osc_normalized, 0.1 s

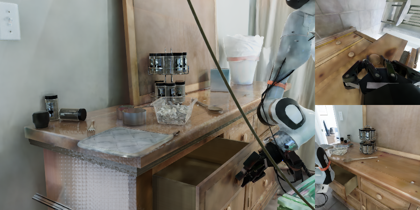R 303 59 103, 33 75 -57, -18 65 74, 46. Camera -231 906 547, 74 -65 -19, -66 -75 0

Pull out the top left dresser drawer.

[0.003, 0.000, 0.000, 0.000, 0.000, 0.000, 0.88]
